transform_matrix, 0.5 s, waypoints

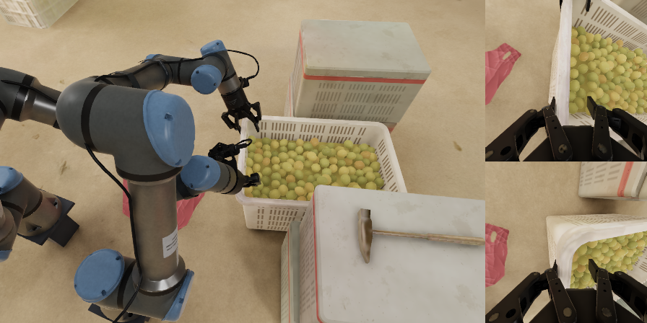R 624 -221 284, -4 -48 -87, 51 -76 40, 56. L 431 -335 287, 53 -6 -85, 52 -77 38, 57. Camera 42 -585 1073, 48 32 -82, 56 -83 0
right matrix: 0.857 0.513 -0.036 0.624 0.435 -0.760 -0.483 -0.221 -0.276 0.399 -0.875 0.284; gripper: 0.056
left matrix: 0.674 0.520 0.525 0.431 0.641 -0.765 -0.064 -0.335 0.369 0.380 -0.848 0.287; gripper: 0.057

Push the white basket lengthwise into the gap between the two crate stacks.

right matrix: 0.858 0.513 -0.037 0.621 0.434 -0.760 -0.483 -0.216 -0.276 0.398 -0.875 0.284
left matrix: 0.673 0.520 0.526 0.426 0.641 -0.765 -0.064 -0.327 0.369 0.380 -0.848 0.285; gripper: 0.056
